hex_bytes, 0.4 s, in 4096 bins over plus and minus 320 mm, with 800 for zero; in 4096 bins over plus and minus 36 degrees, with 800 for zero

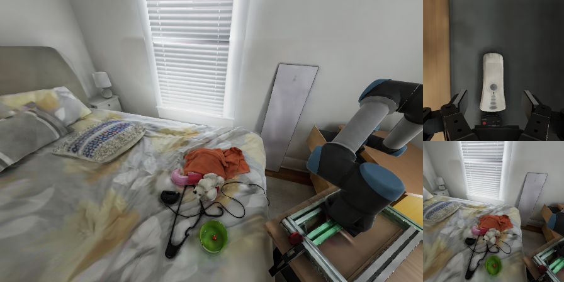R 1093 696 876, 12 98 16, 97 -8 -25, 66. Camera 696, 2 57 82, 100 -3 0

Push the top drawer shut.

8CB70668550F6C37A8005
